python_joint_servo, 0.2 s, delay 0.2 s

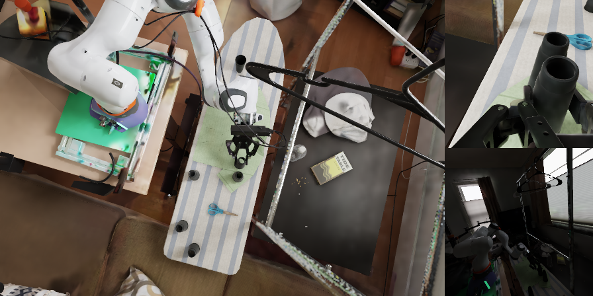R joints 81 81 -47 -128 5 159 -63, 469 -52 208, 22 -84 -49, -96 -28 5, 37. Camera 435 -202 1425, -5 15 -99, 95 30 0
arm.servo_j([1.419, 1.411, -0.828, -2.239, 0.084, 2.767, -1.099])
arm.gripper.move(0.037)

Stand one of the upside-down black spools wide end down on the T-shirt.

arm.servo_j([1.392, 1.422, -0.809, -2.206, 0.066, 2.777, -1.027])
arm.gripper.move(0.000)
